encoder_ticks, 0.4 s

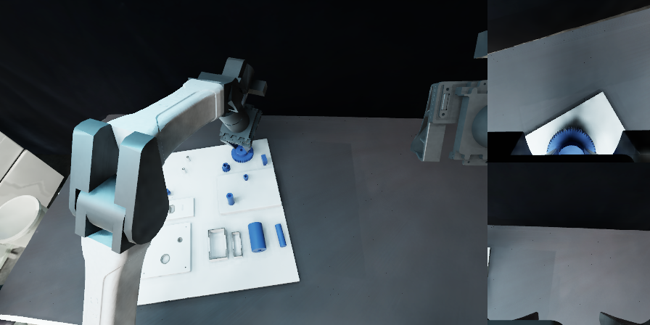R joints 0 73 72 -41 0 0, 342 -253 233, 74 -1 -67, -1 -100 0, 73. L joints -18 136 115 -46 0 0, 493 93 36, 39 -12 -91, -31 -95 0, 30. Camera 90 9 561, 56 12 -82, 7 -99 -9
2045,2882,2868,1581,2051,2047,73,1846,3593,3356,1530,2045,2052,30

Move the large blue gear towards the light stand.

2045,2882,2868,1581,2051,2047,73,1896,3457,3299,1486,2040,2045,0
